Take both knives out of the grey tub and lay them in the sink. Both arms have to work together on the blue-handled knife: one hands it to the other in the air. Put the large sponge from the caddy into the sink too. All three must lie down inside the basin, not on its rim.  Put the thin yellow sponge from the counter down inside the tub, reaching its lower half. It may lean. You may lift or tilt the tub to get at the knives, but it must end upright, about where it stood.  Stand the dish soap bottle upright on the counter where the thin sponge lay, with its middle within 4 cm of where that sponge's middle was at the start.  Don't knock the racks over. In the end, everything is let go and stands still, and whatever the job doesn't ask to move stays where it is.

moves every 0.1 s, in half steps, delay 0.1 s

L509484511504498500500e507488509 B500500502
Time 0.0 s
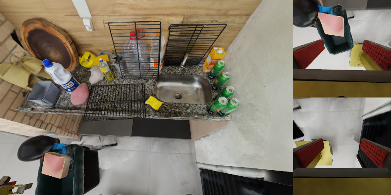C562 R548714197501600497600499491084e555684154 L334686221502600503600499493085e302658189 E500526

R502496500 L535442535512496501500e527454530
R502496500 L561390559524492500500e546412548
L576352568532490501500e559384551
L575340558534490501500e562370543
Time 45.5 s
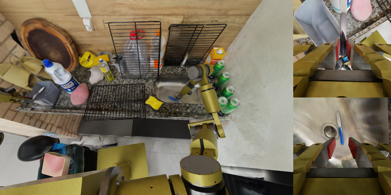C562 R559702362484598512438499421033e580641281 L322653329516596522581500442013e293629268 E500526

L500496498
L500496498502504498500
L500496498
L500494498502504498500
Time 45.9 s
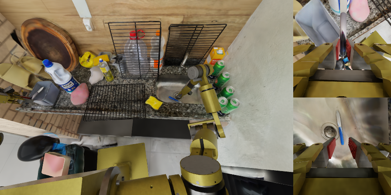C562 R559702362484598512438499421033e580641281 L322652329518595524580500440013e292629267 E500526

L500494498504504499500
L500494498504504499500
L500496498
L500494500502504498500
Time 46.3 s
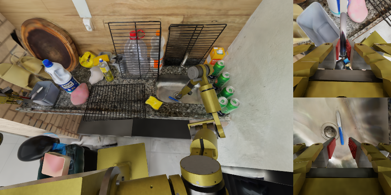C562 R559702362484598512438499421033e580641281 L322651328520594526578500438013e292630266 E500526

hold
hold
hold
hold
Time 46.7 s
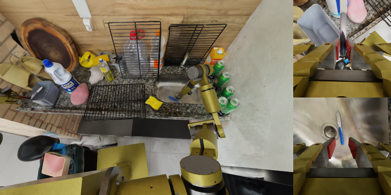C562 R559702362484598512438499421033e580641281 L322650328521594526577500436013e291630266 E500526

R482496501500496502500e495498503
R434488511499486508500e481494522
R370472522500474516500e461486547
R313450527499462522500e442474569
R273424519501450522500e425456587
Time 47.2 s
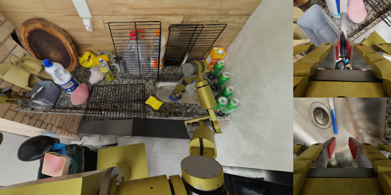C562 R545699364476597510446496416033e576640285 L322650329521594526577500436013e292630266 E500526

R251394506503440521500e410434597
R246372483504434515500e396410599
R259356461507432509500e386386591
R286350440510430501500e382368577
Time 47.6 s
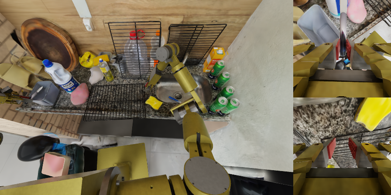C562 R488675363460592495494491401033e555623306 L322650329521594526577500436013e292630266 E500526

R321356425511434491500e383354558
R356370417514440486500e388348535
R392388420517448482500e399356512
R425408429517458480500e412370496
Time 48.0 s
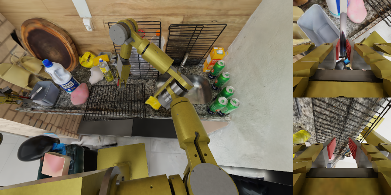C562 R452647347471595485540498408033e532595317 L322650328521594526577500436013e291630266 E500526

R448428442515468482500e428390484
R467450459512478484500e446418482
R485472478508488489500e467452487
R493488491503494496500e489482494
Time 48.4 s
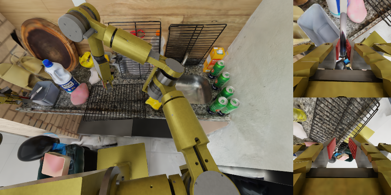C562 R442634336486598490558500419033e518575316 L322650328521594526577500436013e291630266 E500526

hold
hold
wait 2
L518504505e508502503
L562510517499502496500e532506519
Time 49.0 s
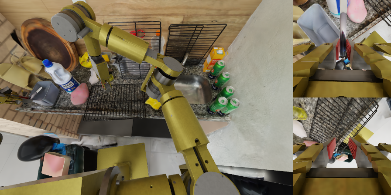C562 R441633335487599490560500420033e516573315 L322650328521594526577501437013e293630267 E500526

L623518532495506491500e564506535
L678520538495510491500e594504548
L719516533497514493500e618498553
L750506520501516494500e634490550
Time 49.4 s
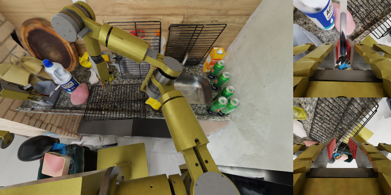C562 R441633335487599490560500420033e516573315 L351654335527593523574495433013e307631273 E500526

L762492501505518495500e643480543
L759480483508518497500e645472531
L737470469512516498500e637466520
L701464462512516498500e616466508
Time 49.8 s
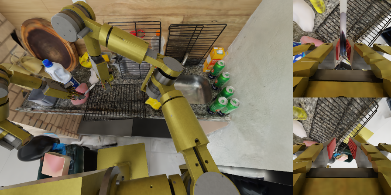C562 R441633335487599490560500420033e516573315 L405653335533591524566496425013e335627281 E500526

L653466463510512497500e589470500
L590476474508506497500e553482497
L534490489e518494499
L506498497
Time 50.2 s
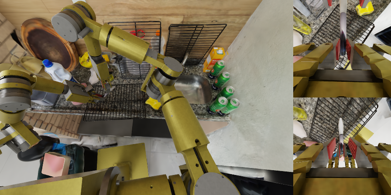C562 R441633335487599490559500420033e516573315 L433647329537589527560500420013e352622282 E500526

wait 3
R500504500
R500508500
R498514498e493538505 Le471476516
R496522497e491550507 Le463468519
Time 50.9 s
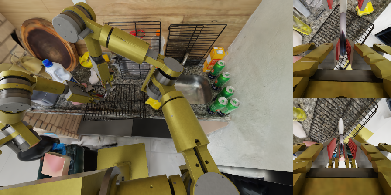C562 R442634335488599490559499419033e516574315 L433647329537589527560499420013e352621283 E500526

R491524493 L493498505
R495524495
R496524497
R496524497e494540501 Le470472514
